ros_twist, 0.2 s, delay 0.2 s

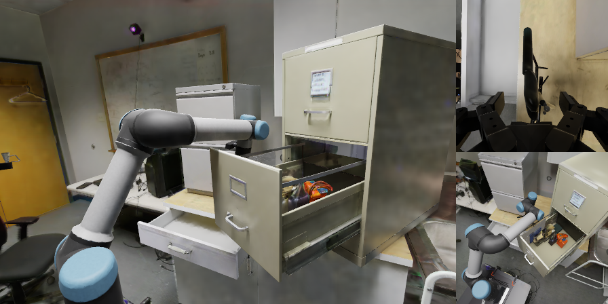R 727 -13 224, -2 21 -98, 100 9 0, 72. Camera -202 -540 591, 82 52 -22, 52 -85 -5

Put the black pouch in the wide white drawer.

twist: {linear: {x: -0.042, y: -0.077, z: 0.159}, angular: {x: -0.03, y: 0.00, z: -0.43}}
gripper: {position: 0.060}
